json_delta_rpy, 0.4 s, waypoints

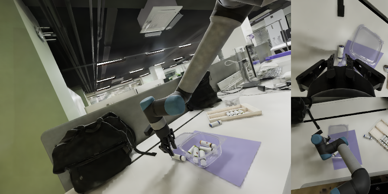R 590 284 66, 6 -16 -99, 38 -91 17, 38. Camera 148 548 404, 89 -46 -6, -45 -81 -37

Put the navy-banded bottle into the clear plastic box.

{"arm": {"position": {"x": 2.6, "y": -6.7, "z": -40.7}}}
